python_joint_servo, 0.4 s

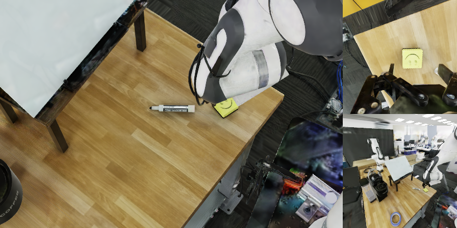R joints -30 28 -5 -144 11 172 -16, 352 -267 70, -1 0 -100, 51 86 -1, 88. Camera 204 352 1173, 20 -41 -89, -90 -44 0
arm.servo_j([-0.521, 0.486, -0.086, -2.513, 0.189, 2.999, -0.272])
arm.gripper.move(0.088)

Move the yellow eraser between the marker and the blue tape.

arm.servo_j([-0.547, 0.503, -0.061, -2.497, 0.208, 3.011, -0.290])
